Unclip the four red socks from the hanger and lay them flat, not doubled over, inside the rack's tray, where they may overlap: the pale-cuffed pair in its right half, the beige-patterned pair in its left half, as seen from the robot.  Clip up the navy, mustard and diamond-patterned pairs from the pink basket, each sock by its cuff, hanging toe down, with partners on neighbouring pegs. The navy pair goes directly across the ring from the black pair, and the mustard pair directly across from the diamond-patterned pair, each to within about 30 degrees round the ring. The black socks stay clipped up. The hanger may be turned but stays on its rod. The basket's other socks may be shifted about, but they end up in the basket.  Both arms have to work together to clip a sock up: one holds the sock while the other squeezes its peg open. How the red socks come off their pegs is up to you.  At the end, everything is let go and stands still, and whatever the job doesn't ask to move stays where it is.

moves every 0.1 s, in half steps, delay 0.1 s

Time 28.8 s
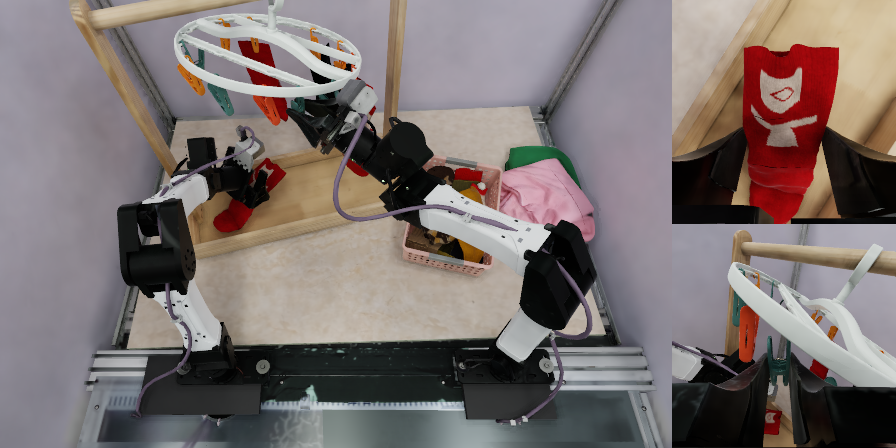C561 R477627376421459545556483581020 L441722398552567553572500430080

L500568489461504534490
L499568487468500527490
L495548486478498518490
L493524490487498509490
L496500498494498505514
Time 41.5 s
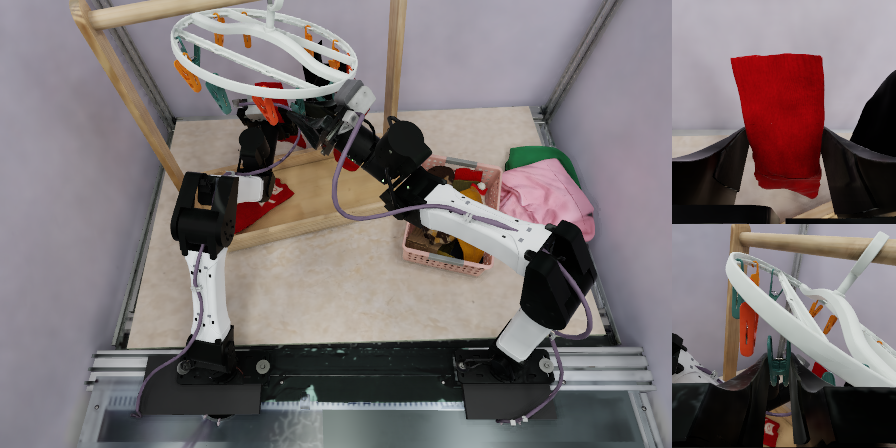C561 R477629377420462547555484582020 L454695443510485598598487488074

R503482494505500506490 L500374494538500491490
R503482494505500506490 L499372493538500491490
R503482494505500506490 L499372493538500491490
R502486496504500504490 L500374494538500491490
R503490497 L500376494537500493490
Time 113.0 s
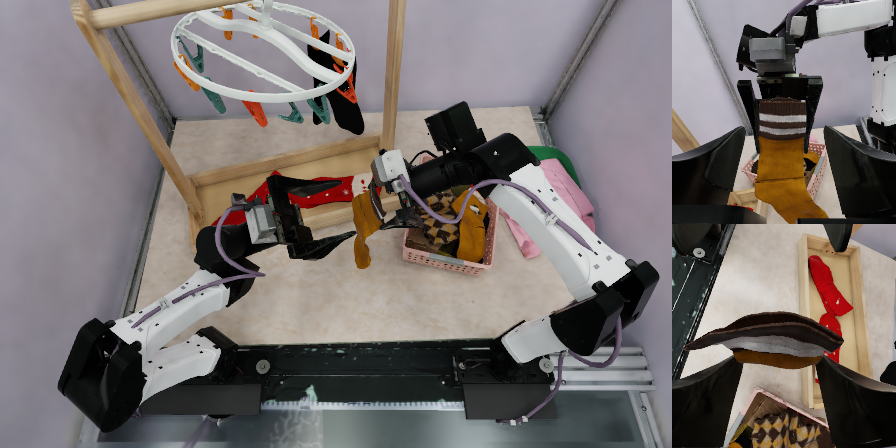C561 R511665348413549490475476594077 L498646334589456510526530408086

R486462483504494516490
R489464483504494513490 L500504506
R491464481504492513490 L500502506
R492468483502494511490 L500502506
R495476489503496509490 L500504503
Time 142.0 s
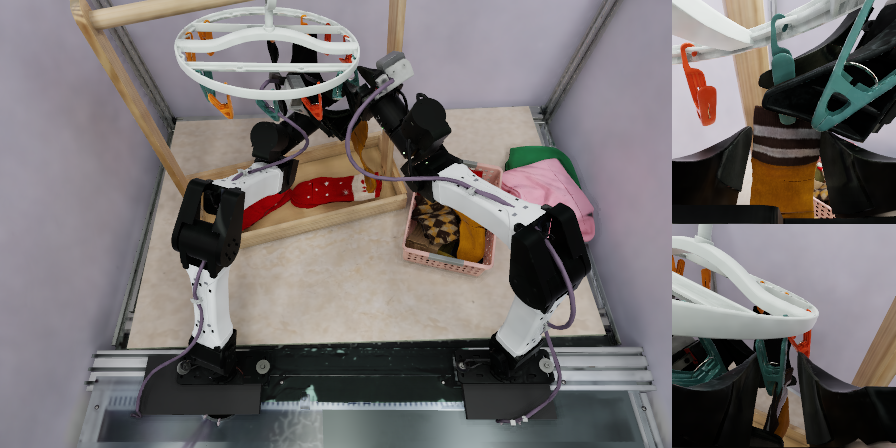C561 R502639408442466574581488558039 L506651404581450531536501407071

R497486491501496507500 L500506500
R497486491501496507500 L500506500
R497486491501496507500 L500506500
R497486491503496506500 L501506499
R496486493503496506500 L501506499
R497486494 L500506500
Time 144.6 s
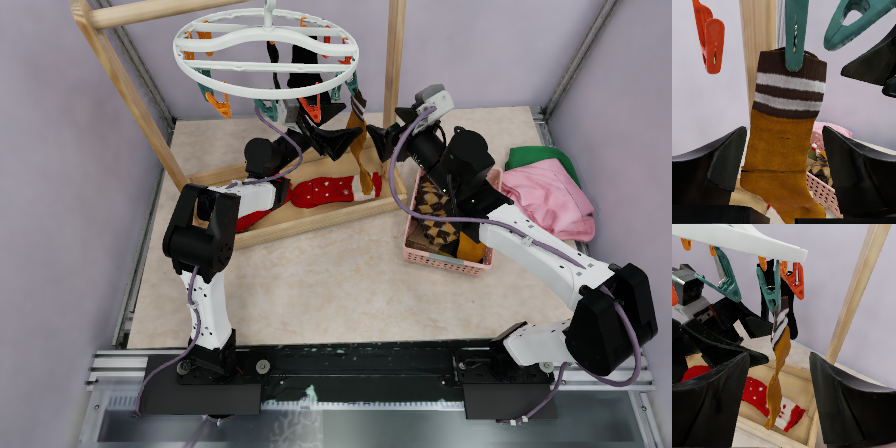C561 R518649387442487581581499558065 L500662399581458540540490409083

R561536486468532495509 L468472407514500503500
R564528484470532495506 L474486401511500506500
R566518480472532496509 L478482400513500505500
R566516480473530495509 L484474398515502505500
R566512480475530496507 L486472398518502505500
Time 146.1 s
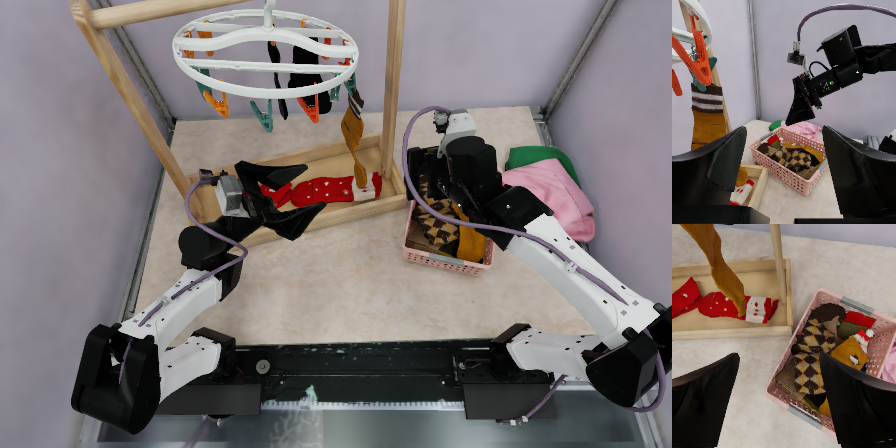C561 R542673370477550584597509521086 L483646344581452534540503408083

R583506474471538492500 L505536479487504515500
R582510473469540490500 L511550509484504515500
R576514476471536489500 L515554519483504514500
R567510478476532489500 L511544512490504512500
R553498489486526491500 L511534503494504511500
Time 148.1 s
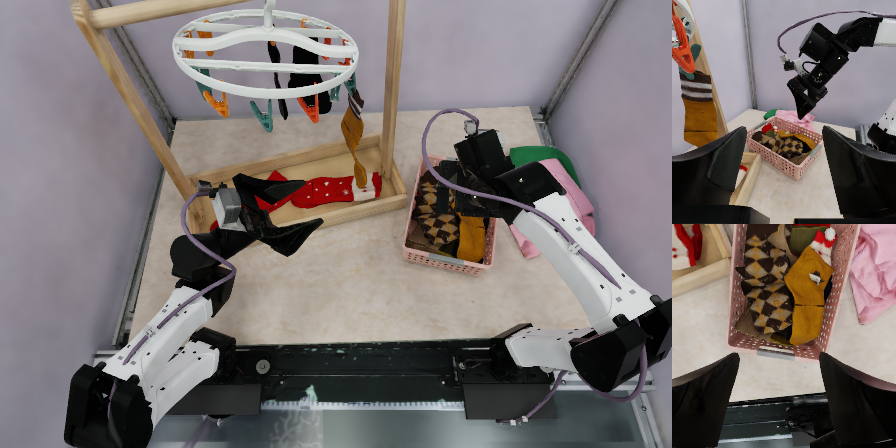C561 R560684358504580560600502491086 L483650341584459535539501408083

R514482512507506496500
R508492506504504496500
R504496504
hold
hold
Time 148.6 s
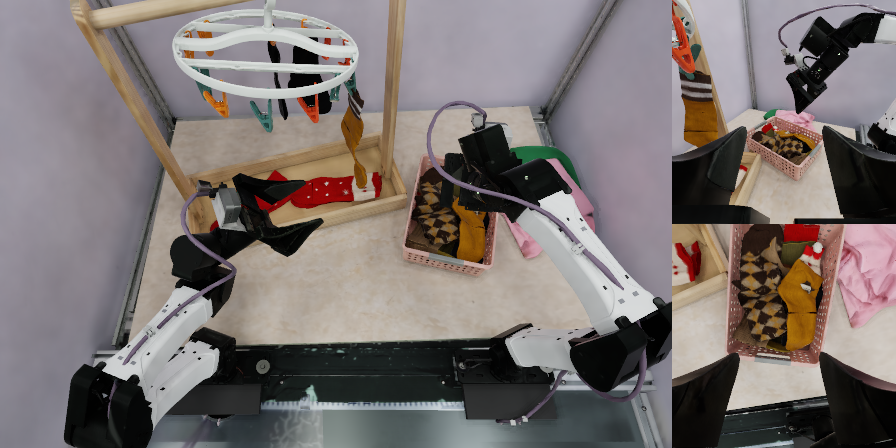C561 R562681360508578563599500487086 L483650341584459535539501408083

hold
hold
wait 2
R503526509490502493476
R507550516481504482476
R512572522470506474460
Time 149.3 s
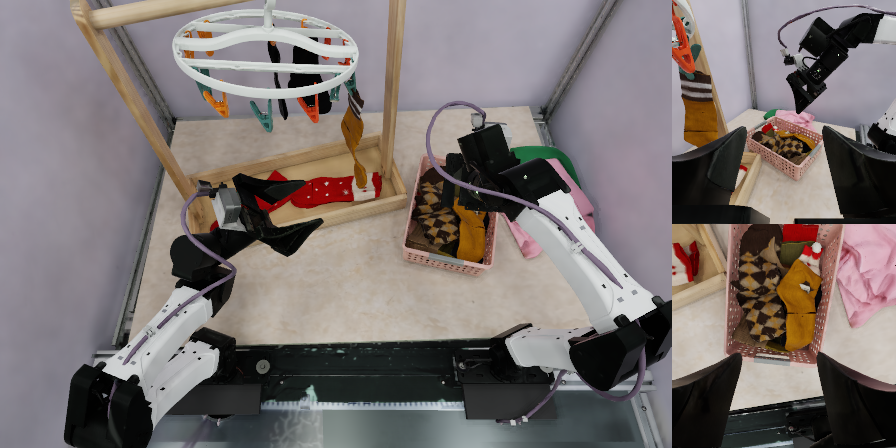C561 R562682360509578561599499487072 L483650341584459535539501408083

R515582522466506469474
R522578518464508468481
R525572512466508466500
R524546505477506475500
R525542501478506477500
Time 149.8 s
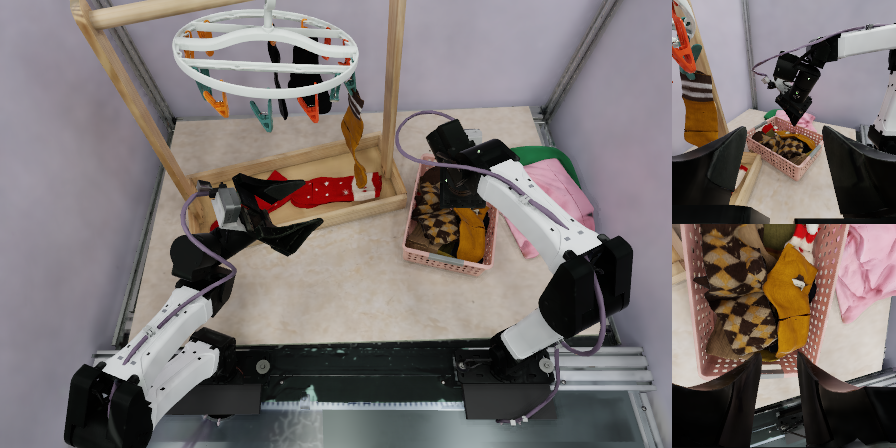C561 R563699367527587542596477486039 L483650341584459535539501408083

R524536497480506478500
R523536501478508477500
R519532496481506480500
R520528489486504485500
R519518485493504490500
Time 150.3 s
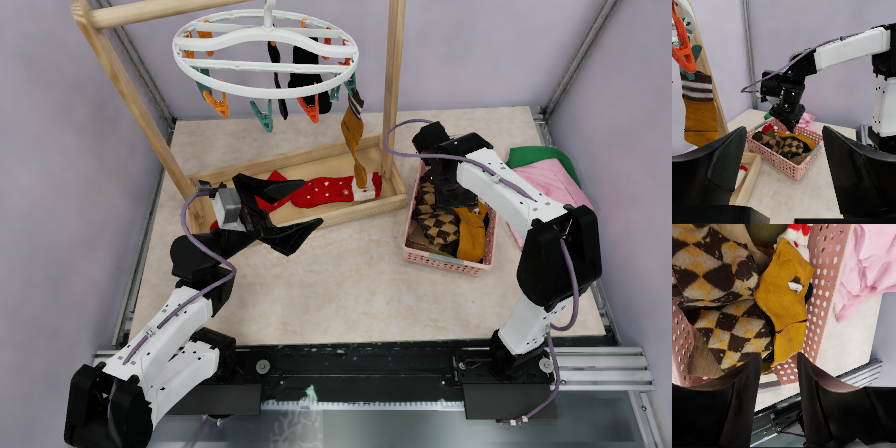C561 R565706369536587533593467487039 L483650341584459535539501408083

R516516485496502493500
R515522486496502496500
R513528485496502496500
R513530485495502494500
R513530485495502494500
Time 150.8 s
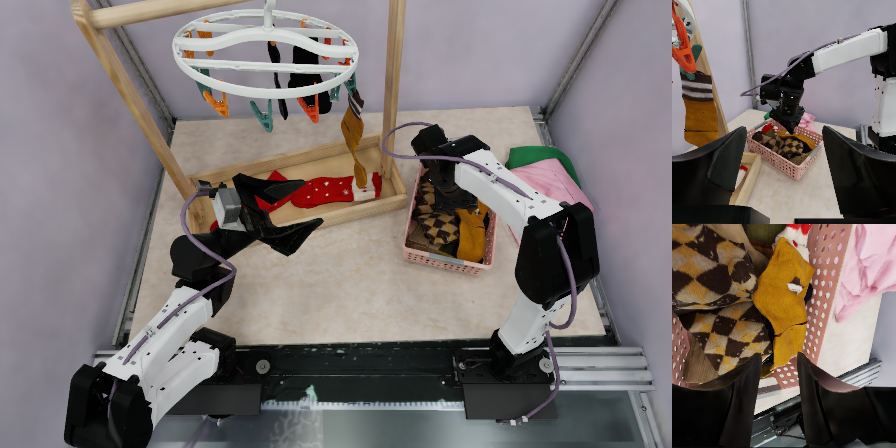C561 R565708369537587533593466486039 L483650341584459535539501408083

R513528485496502496500
R513524485495502494500
R513520485493502496500
R513514485495502494500
R513514485493502496500
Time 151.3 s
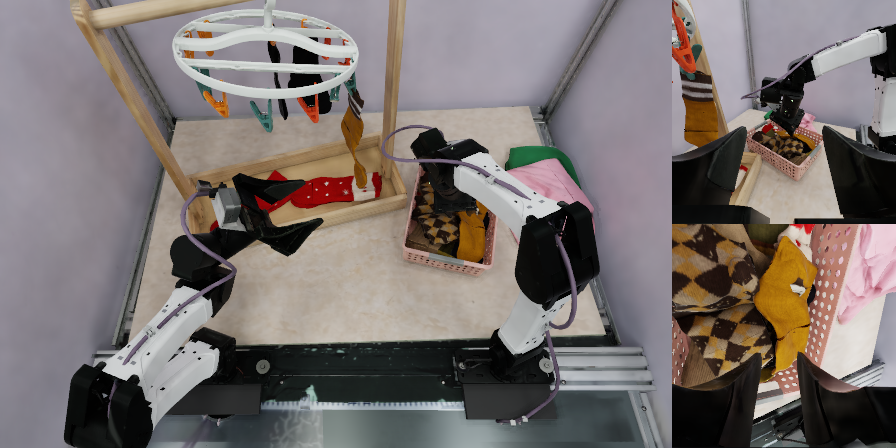C561 R565710369537587533593466486039 L483650341584459535539501408083

R512514483493502496500
R512514483493502496500
R512514483493502496500
R510510488496500496500
R506504492
R504500496
hold
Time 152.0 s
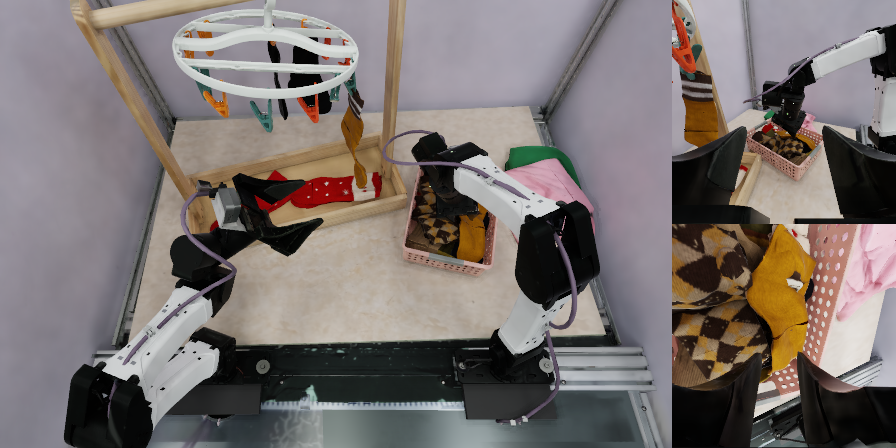C561 R567712367539587531592463486039 L483650341584459535539501408083

hold
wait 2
R504508496
R509516492
R512526489
R512522492
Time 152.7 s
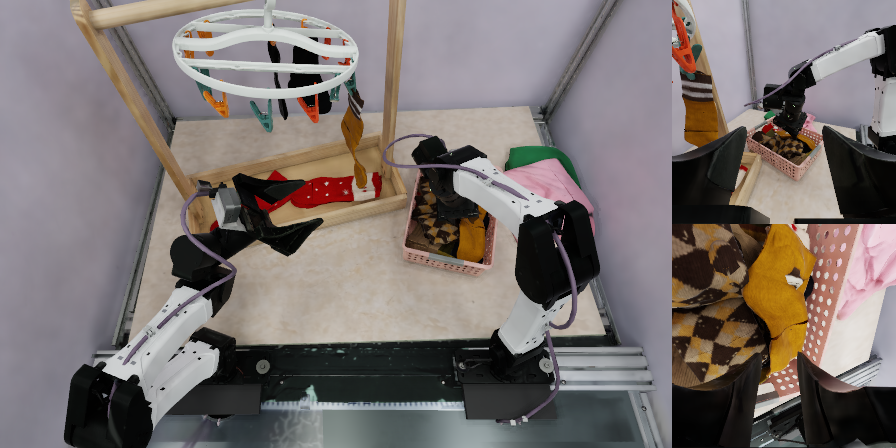C561 R568715365541587528591462487039 L483650341584459535539501408083

R504508502506500503500
R500504508507498504500
R498504513508498506500
R498510510507498504500
R498506507506498503500
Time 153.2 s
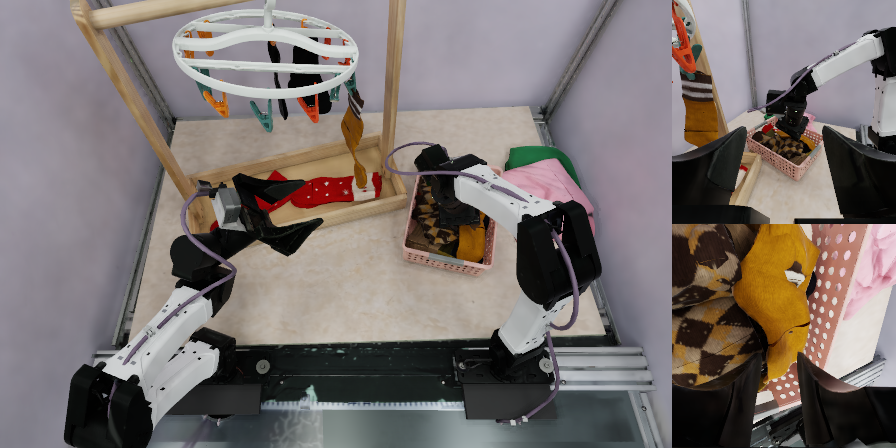C561 R570719364541587528591462486039 L483650341584459535539501408083

R497504508506498503500
R497506508506498503500
R497510506504498504500
R498512504
R497506506
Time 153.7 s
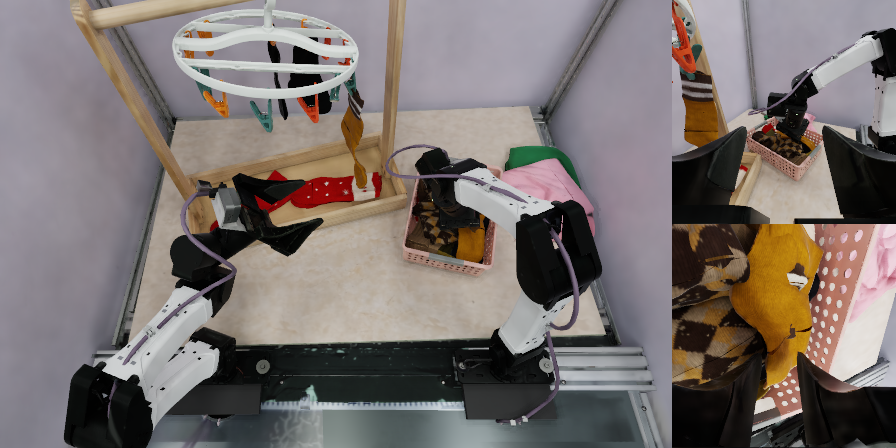C561 R570721364541587529591462485039 L483650341584459535539501408083

R497502506
R494498505
R494498505
R496498504
R496498504
R496498504
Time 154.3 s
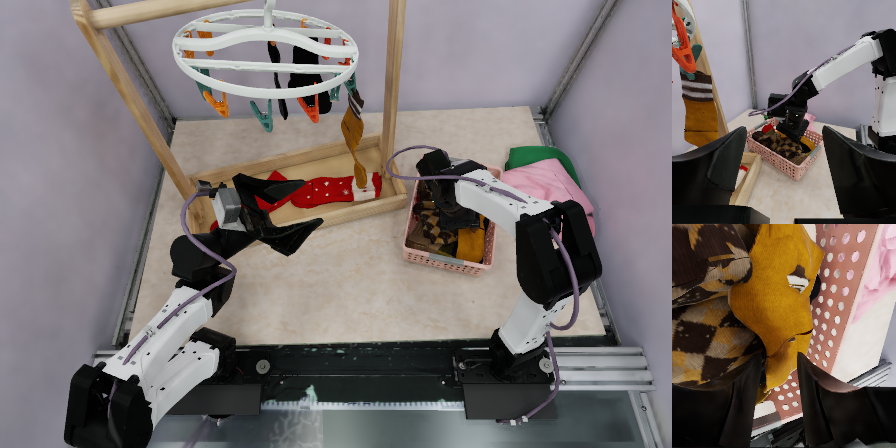C561 R570722364540587529591462485039 L483650341584459535539501408083

R494498503
R496496501
R494498500
R496498498
hold
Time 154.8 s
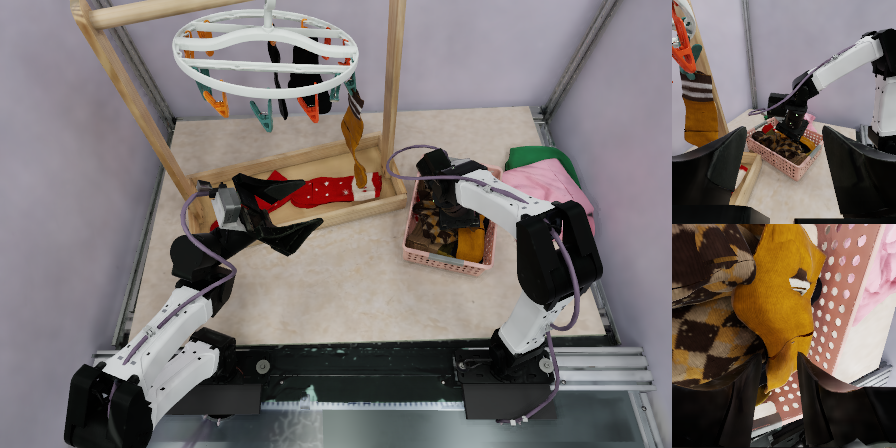C561 R570722365539587531592464486039 L483650341584459535539501408083

hold
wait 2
R509496497
R514492495
R521480494
R524468497
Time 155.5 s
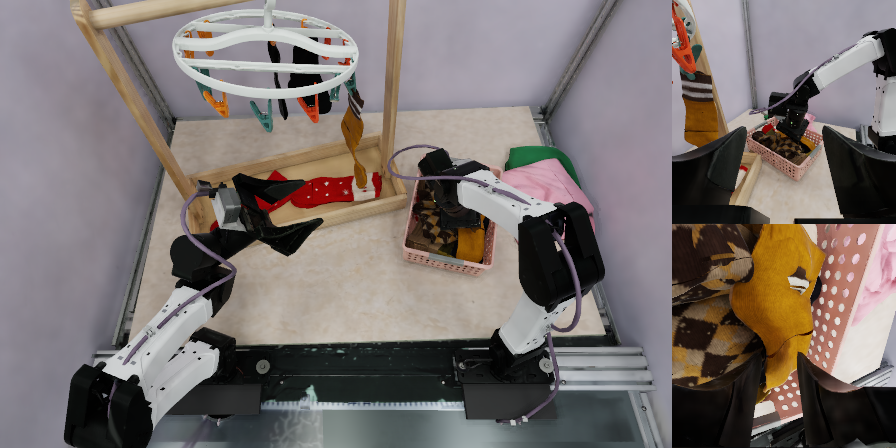C561 R571721365539587530592464486039 L483650341584459535539501408083

R527464494
R530462491
R516470493496498496500
R502478496496498496500
R493484501
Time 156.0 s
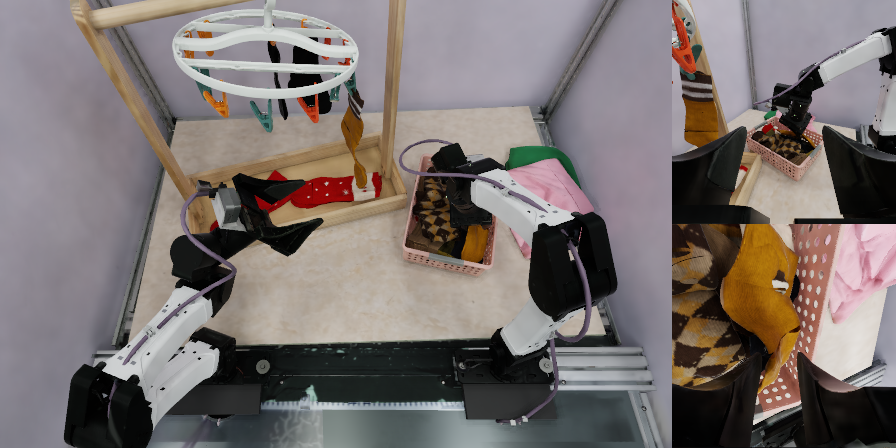C561 R575717364538587531592465484039 L483650341584459535539501408083

R487486507499498499484
R483486508499498499484
R483488508500498497466
R487490507499500499476
R491494505499500499486
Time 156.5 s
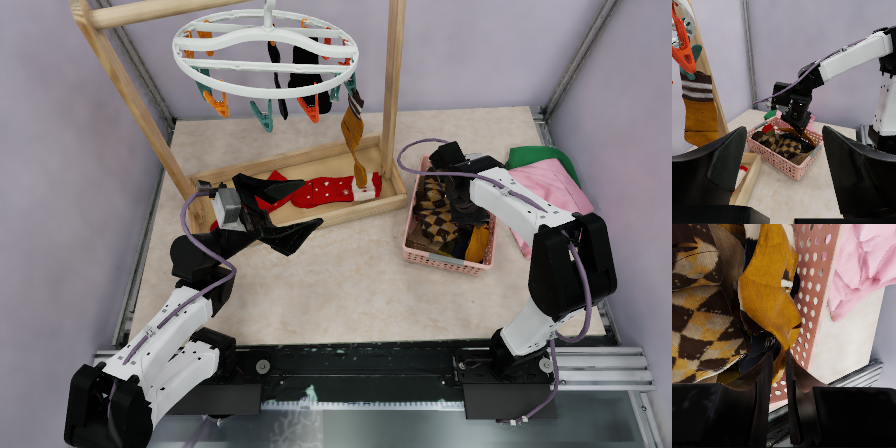C561 R574715363538587531592465486010 L483650341584459535539501408083

R494496505
R493498507
R494498505
R494498505
R496500504
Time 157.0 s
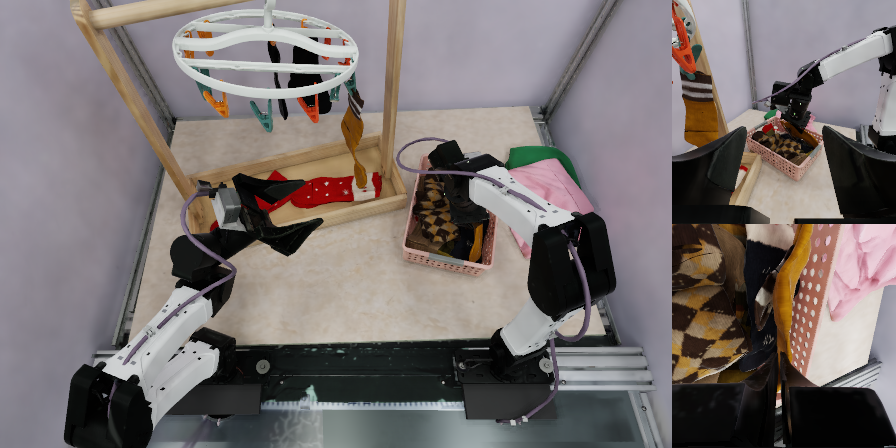C561 R573714364538587531592464486004 L483650341584459535539501408083

R497502503
hold
hold
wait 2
R500470503
R501440501
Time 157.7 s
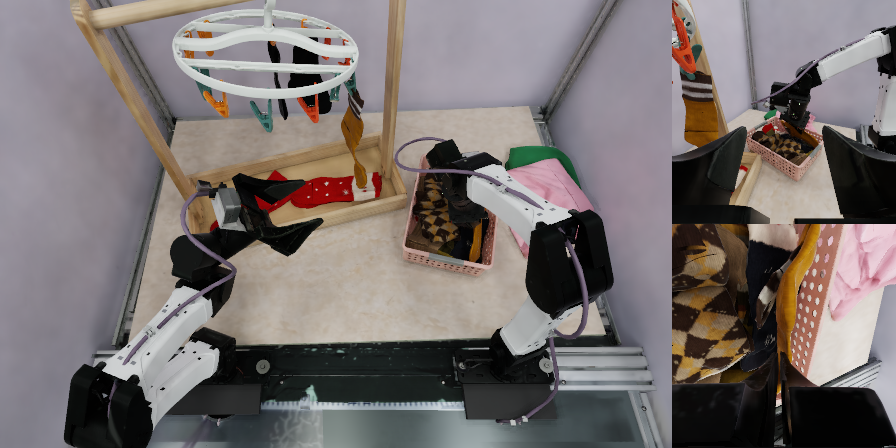C561 R573714364539587530592464486004 L483650341584459535539501408083

R501426501
R503414494502496493497
R506410480500492486497
R506410475505482473497
R512410475513476464497
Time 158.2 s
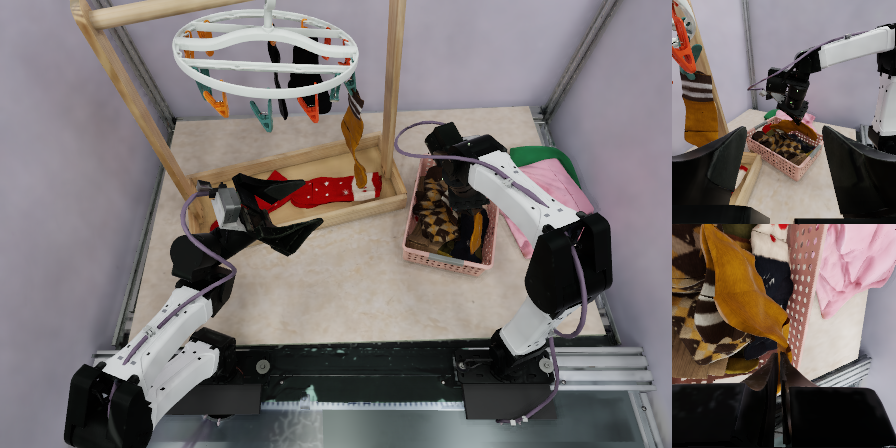C561 R571702366539586533592463487004 L483650341584459535539501408083

R516412474517470457497
R521410478520468454497
R523412481520468451497 L510496505486502494500
R526418481520468448497 L522492509471502486500
R529422481519468447497 L531488512455500479500
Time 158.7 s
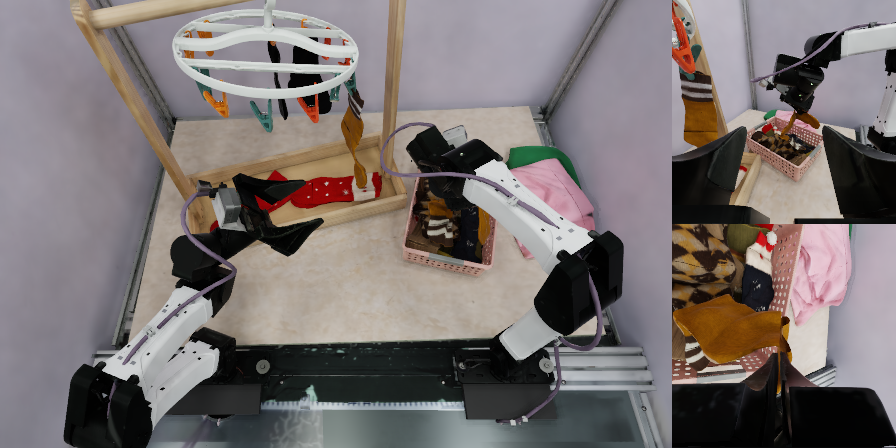C561 R568688364546573551585447499004 L484650341584458535539500408083

R529424481520468445497 L533486521447498476500
R523420487522470447497 L530484529443494474500
R519418491526470448497 L527484535440492474500
R516418493526470448497 L529486536437494474500
R517420492526470448497 L530488535437494474500
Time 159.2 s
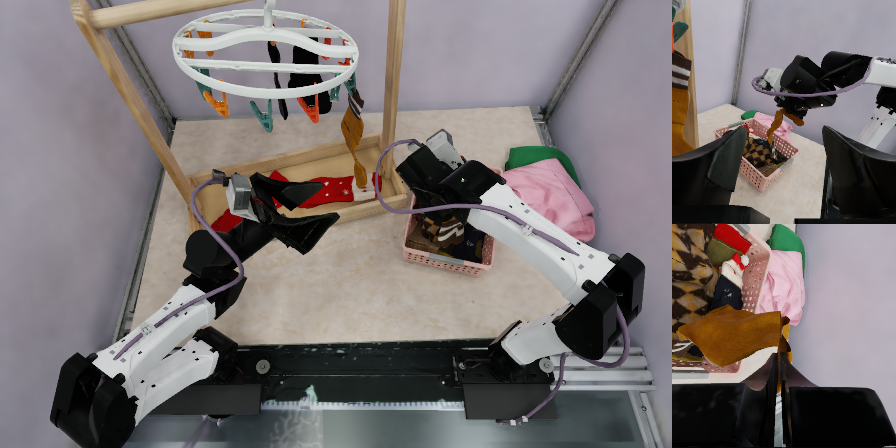C561 R568675361549552570566425510004 L491647341578458546534467412083

R516418491526470448497 L529488533437494474500
R512416489527470450497 L530490532439494472500
R507420488531472454497 L529488531440494474500
R506422486535472462497 L530488529440494474500
R503426483541472473497 L530486526440496474500
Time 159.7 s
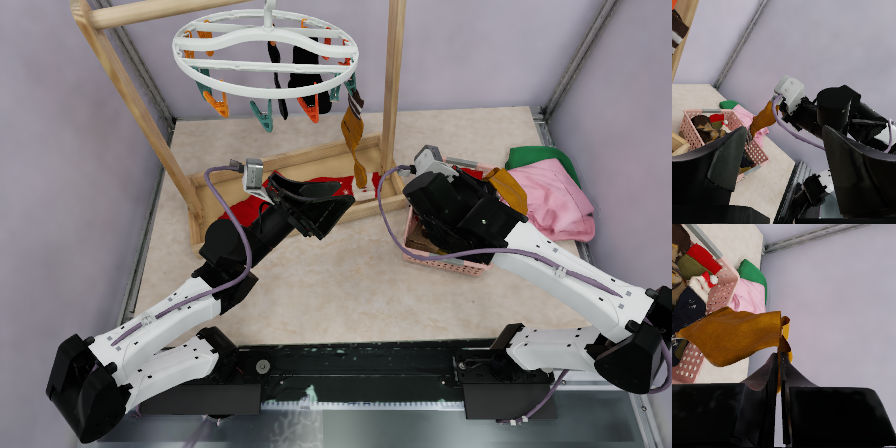C561 R568663358540529587542410510004 L498645345572465560527435429083

R501426480546472482497 L530484524441496473500
R497426476548472490497 L530488524441496473500
R494428476548470493497 L530490524441496473500
R492428471550468495497 L532490522441496473500
R494430470550466497497 L532488522441498473500
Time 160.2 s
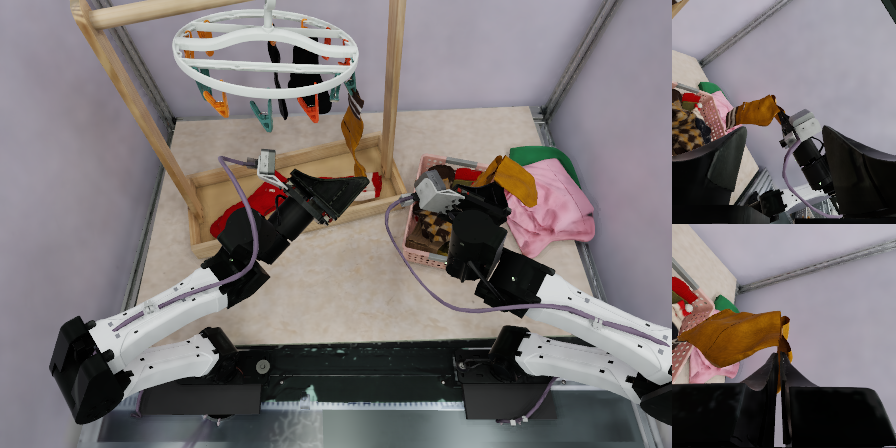C561 R567656354524506597534406497004 L504642347567474570517414452083

R490430469551464496497 L533488521443498474500
R488430467551462496497 L533488521443498474500
R487430466554460496497 L535490517443498474500
R483436464554458493497 L535492517441500473500
R481436463554456493497 L533494515441500473500
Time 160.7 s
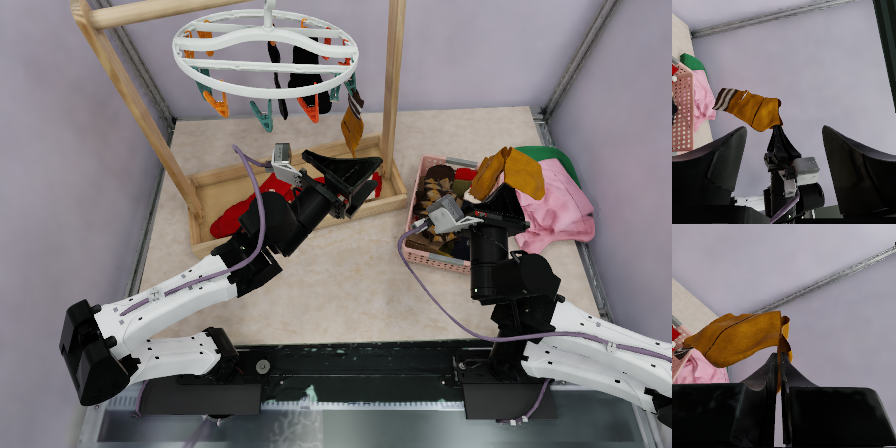C561 R568646348505481598538410480004 L511639350563487577502402482083

R479438460554456490497 L533494515441500473500
R475438458554454490497 L524498511457500480500
R472444458554454488497 L515502505472500488500
R470446457554454488497 L506506503485500495500
R465452456554454485497 L503500503492500497500
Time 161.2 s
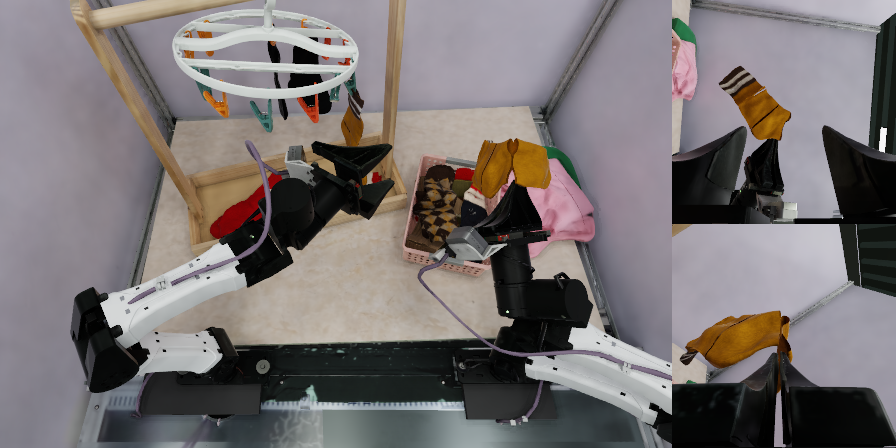C561 R568636341485455588544417465004 L515638353562499579490401507083

R458462458549452485497 L504496502
R453470462543454484497 L503494500
R453478464536456486497 L503494500
R456488470527464488497 L503494500
R461494473523468489497 L501496499
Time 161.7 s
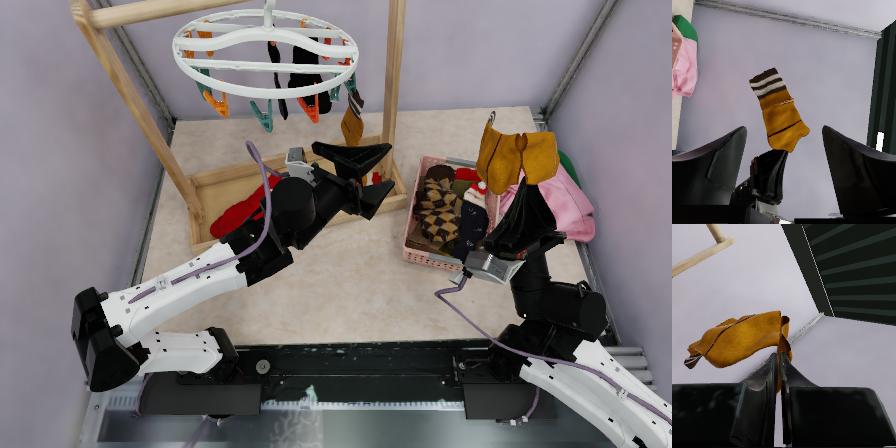C561 R567629336469436571548426454004 L515638353561501579489401510083

R470494474522472491497
R478488471524476494497
R485484470524478497497
R484482466526476498497
R485488470523478498497
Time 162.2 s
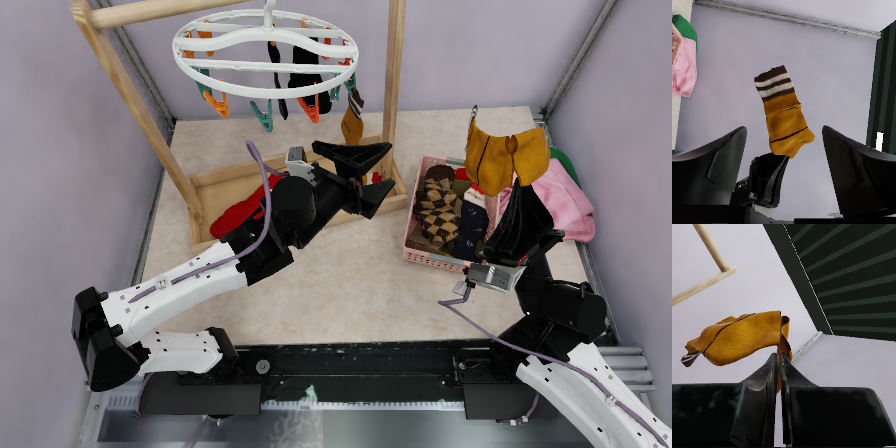C561 R563627334459432561551428454004 L515638353561501579488401510083

R488494478517486498497
R486502485513488496497
R488506490507492496497
R489510494506494495497
R490510495504498496497
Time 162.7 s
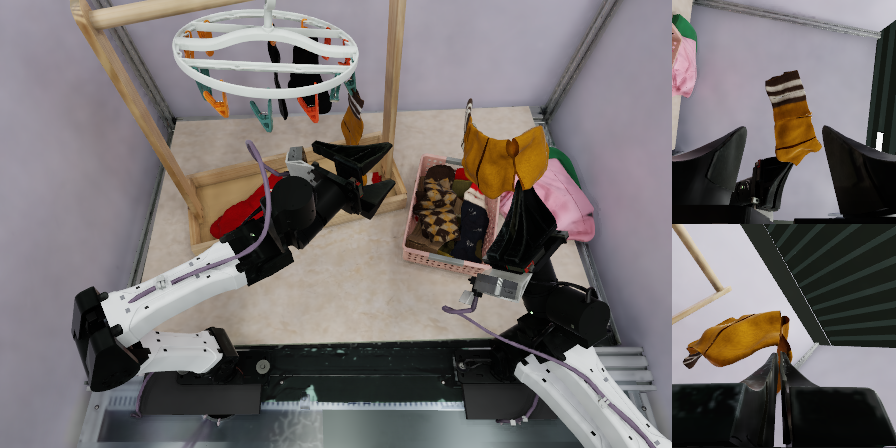C561 R562624331455428552555431453004 L515638353561501579488401510083

R494508497
R499502496
R502500496
hold
hold
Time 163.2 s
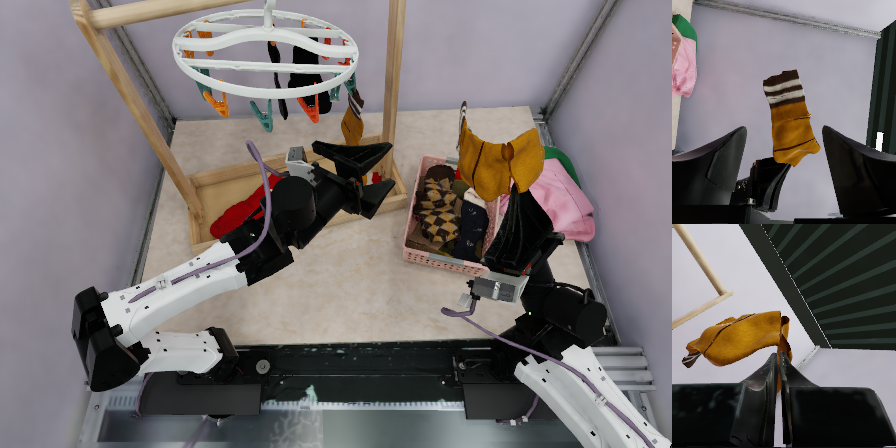C561 R562626331454428551555431453004 L515638353561501579488401510083

hold
hold
hold
hold
hold
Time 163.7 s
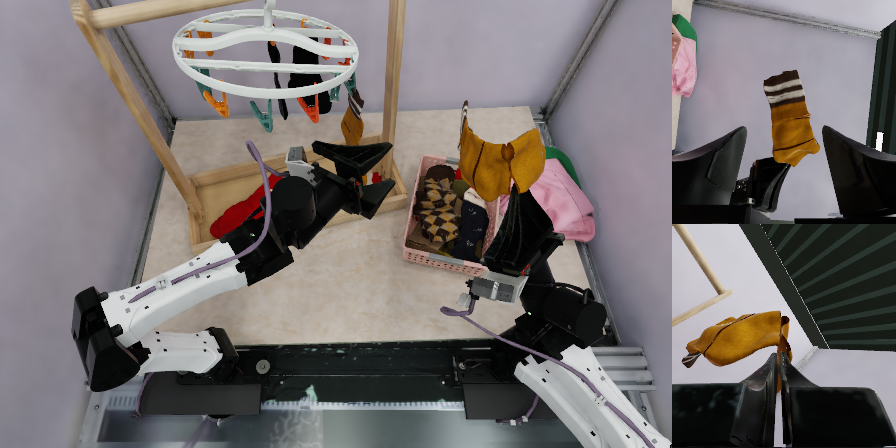C561 R562626331453428551554431452004 L515638353561501579488401510083

hold
R500500497499488501497 L526500516493508493500
R500500494500478500497 L551502531488516484500
R499500490500468500497 L575502545481522477500
R493498484500460500497 L580496548481526471500
R479498481500456500497 L557484537485520473500
R474500486497462500497 L546466526491518470500
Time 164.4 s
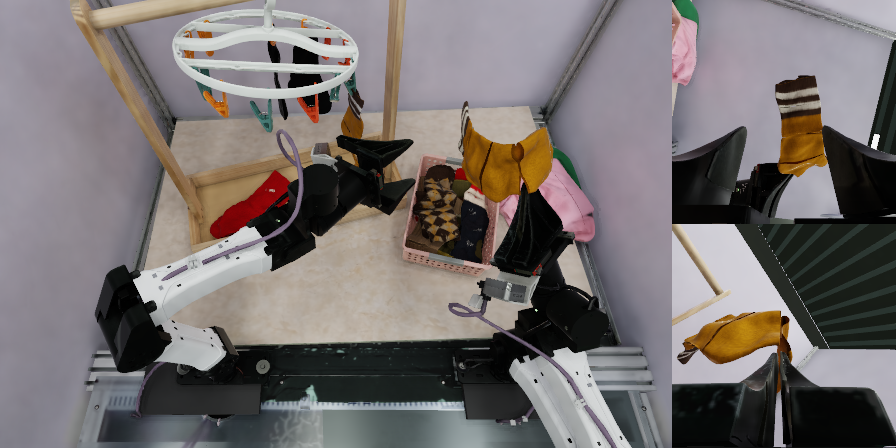C561 R565625331452427548557432453004 L526644359568506573486403521083

R475504491496470498497 L536458518492516471500
R483502497497482500497 L535458520494514473500
R490504501494490500497 L530468524495512477500
R494508508493494501497 L518474519496508481500
R498508513492496500497 L515474516498506486500
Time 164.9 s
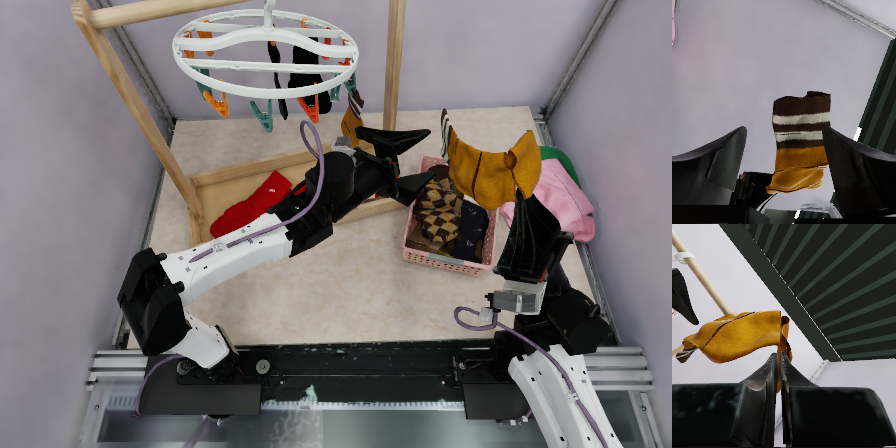C561 R562624328445426540562433460004 L534642362574503567478407528083

R498508513494498500497 L512470513500502489500
R498508513 L515468513500502489500
R501504507 L515474513502502490500
L518482511500502492500
R504496496 L517484509500502494500
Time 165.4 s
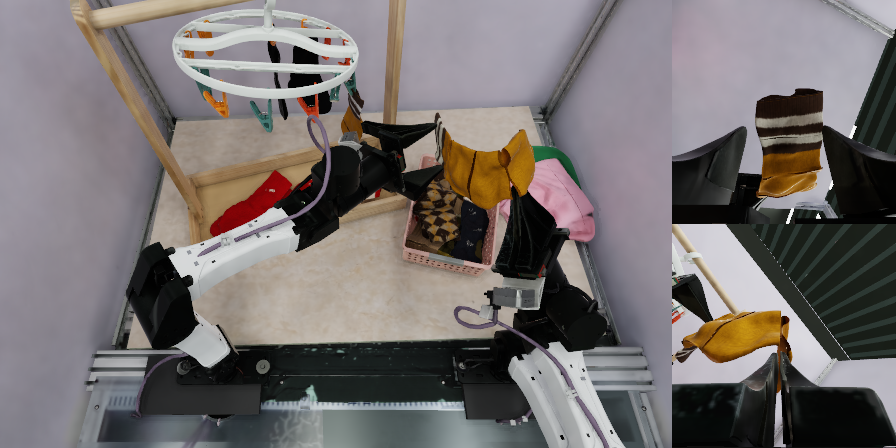C561 R561626330444428542563431464004 L537641364575502566476407529083

R502496496 L512480507502500493500
R502496496 L507480507502500493500
R502496496 L501484507500500494500
R502496496 L501486507500500494500
R502496496 L503486506500500494500
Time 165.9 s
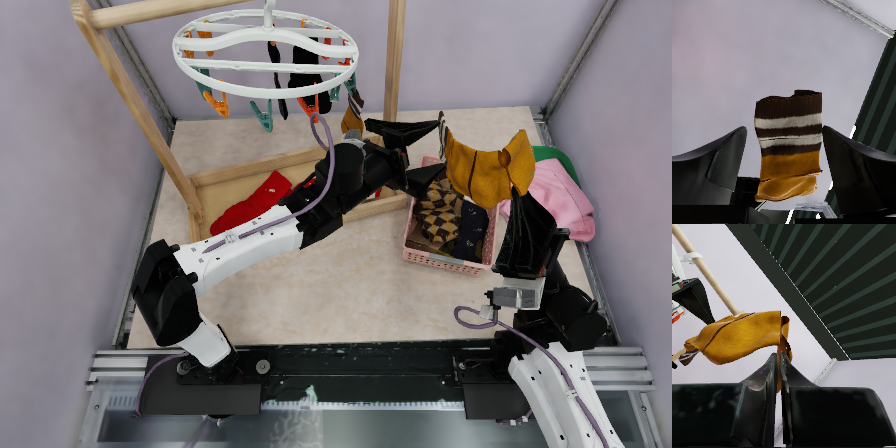C561 R561626330445428541563431464004 L538640364575501566476407528083

L503486506500500494500
L503488506
L501492504
L500494503
L500496500
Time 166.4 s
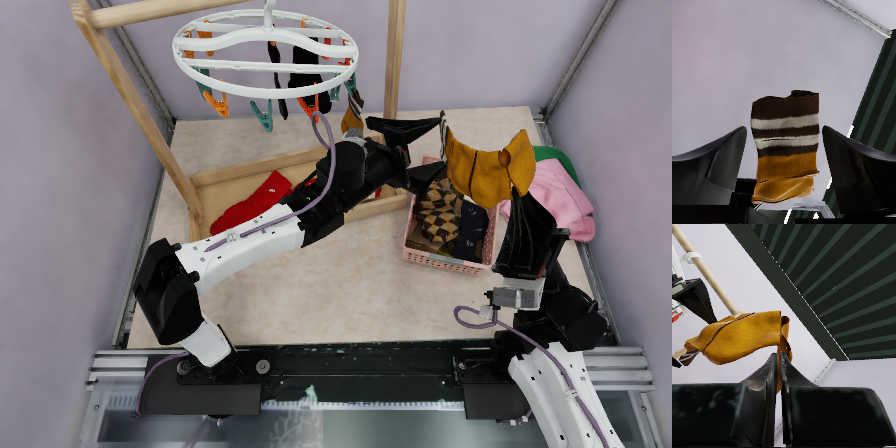C561 R561626330445428541562431463004 L538639365575500566475408529083

L501496499
L501496499
hold
hold
hold
